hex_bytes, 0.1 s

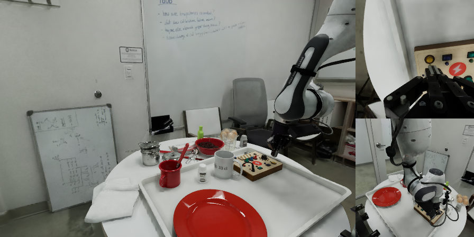R 426 360 715, -5 99 16, -94 0 -33, 0. Camera 440, 0 26 97, 100 2 0

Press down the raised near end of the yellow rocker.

8157FF81B800800800FFC
